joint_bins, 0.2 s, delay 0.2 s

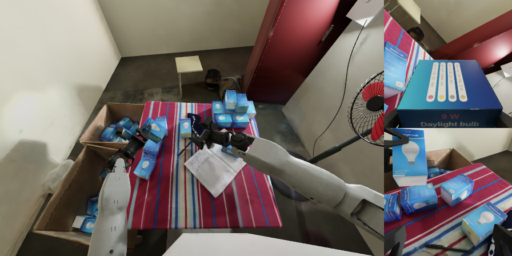R joints -26 -42 59 106 -42 -15 6, 525 44 237, 47 81 -35, 86 -51 -2, 88. L joints -16 10 12 -107 69 32 5, 545 283 221, 92 -37 -17, -5 -52 85, 67. Torso joints -161. Base. Head 0 57. Camera 160 62 830, 55 0 -84, 0 -100 0

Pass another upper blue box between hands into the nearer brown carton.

131 127 123 128 123 124 123 252 124 129 136 125 127 129 118 182 128 128 128 128 128 128
